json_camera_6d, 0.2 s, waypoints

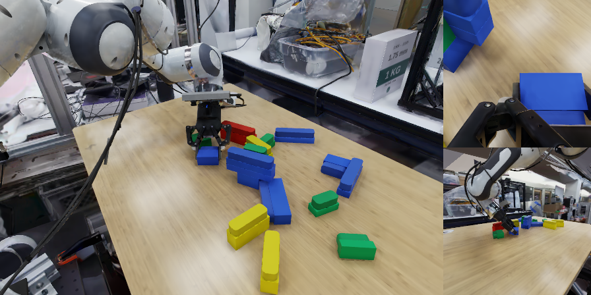R -40 28 820, -1 98 -19, -99 2 12, 63. Camera 494, -6 -83 -55
{"arm": {"position": [-0.040, 0.028, 0.820], "rotation": [-0.119, -0.191, -0.974, -0.993, 0.017, 0.118], "gripper": 0.063}}

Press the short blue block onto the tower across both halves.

{"arm": {"position": [-0.033, -0.008, 0.784], "rotation": [-0.335, -0.132, -0.933, -0.940, 0.114, 0.321], "gripper": 0.049}}
